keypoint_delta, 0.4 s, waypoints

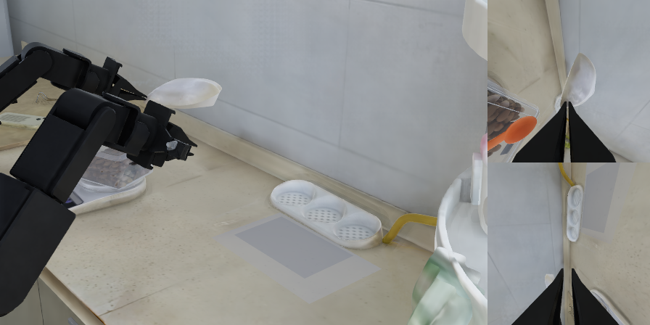R -94 421 1061, 68 49 54, -38 87 -31, 12. L -218 424 1368, 78 46 42, 39 -89 23, 3. Camera 621, 0 39 92, 100 0 0

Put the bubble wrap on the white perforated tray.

R500501500503496501499504498 L618513456524505402525497412
